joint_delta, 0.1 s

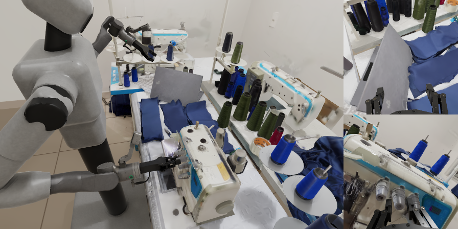R joints -52 14 -5 -119 -30 -13 -27, 322 -238 192, 100 -3 4, -5 -82 57, 25. L joints 24 43 -56 -118 -15 60 -71, 361 425 310, 74 -33 -59, -39 -92 4, 72. Camera 194 -655 786, 19 74 -65, 97 -25 0

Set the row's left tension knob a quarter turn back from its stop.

R490500500496468513494499
